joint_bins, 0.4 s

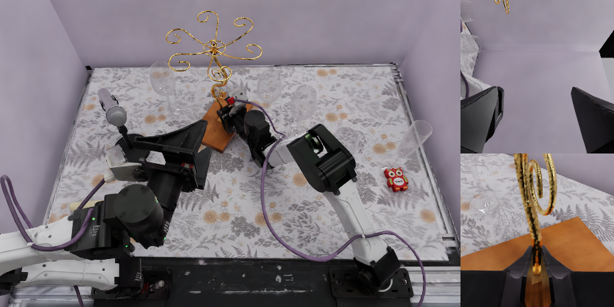R joints 36 142 83 57 -1 0, 521 79 58, 79 61 -4, 61 -80 1, 8. L joints -83 46 57 -11 -70 -91, 172 92 417, 97 -22 1, -1 2 100, 90. Camera -169 26 934, 52 2 -86, 0 -100 -3

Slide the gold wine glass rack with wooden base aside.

140 116 100 148 146 128 0 128 128 128 128 128 128 255
